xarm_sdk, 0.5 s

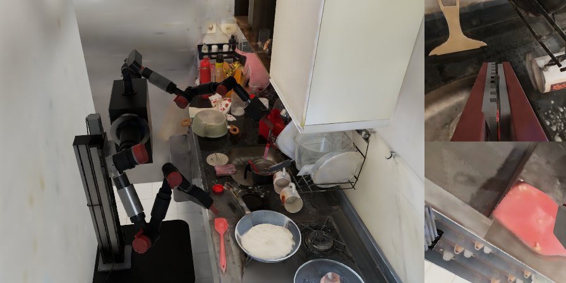R 312 -399 77, 56 2 -83, 50 -81 31, 70. L 661 -55 254, 62 -42 -66, -42 -89 16, 1. Camera 154 -1553 1226, 12 82 -56, 99 -14 0
right.set_servo_cartesian([311.6, -399.1, 76.6, 159.5, -27.6, 41.2])
right.set_gripper_position(850)
left.set_servo_cartesian([661.5, -55.0, 254.2, 166.1, -46.8, -15.1])
left.set_gripper_position(14)

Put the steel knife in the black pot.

right.set_servo_cartesian([311.7, -399.4, 76.6, 159.5, -27.6, 41.1])
left.set_servo_cartesian([662.0, -59.5, 174.0, 166.1, -46.6, -15.1])
left.set_gripper_position(0)
